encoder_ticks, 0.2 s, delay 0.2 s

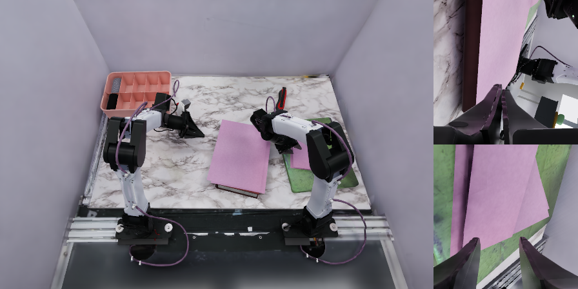R joints 26 109 71 -59 47 17, 302 -282 81, 24 -69 -68, 11 -68 73, 34. L joints -8 114 70 -19 64 -31, 353 100 109, 7 -91 -40, 6 -40 92, 0. Camera -175 52 946, 49 -2 -87, -1 -100 1
2347,3293,2861,1377,2588,2237,34,1955,3342,2843,1831,2778,1694,0

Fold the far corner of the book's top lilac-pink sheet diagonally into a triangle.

2402,3192,2884,1305,2536,2341,33,1955,3342,2843,1831,2778,1694,0
